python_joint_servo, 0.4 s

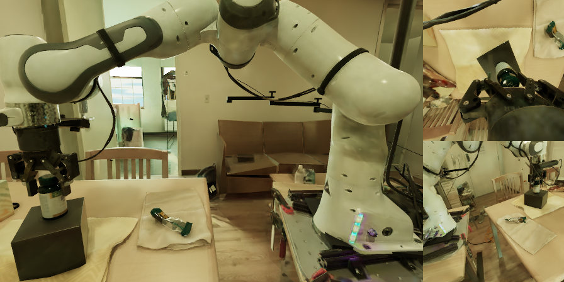R joints -13 49 33 -77 -28 119 -74, 725 130 180, 0 0 -100, -99 -16 0, 76. Camera 270 507 415, 15 -96 -22, -99 -16 1
arm.servo_j([-0.231, 0.860, 0.581, -1.339, -0.488, 2.072, -1.297])
arm.gripper.move(0.076)

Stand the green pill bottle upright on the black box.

arm.servo_j([-0.260, 0.764, 0.623, -1.335, -0.449, 1.975, -1.313])
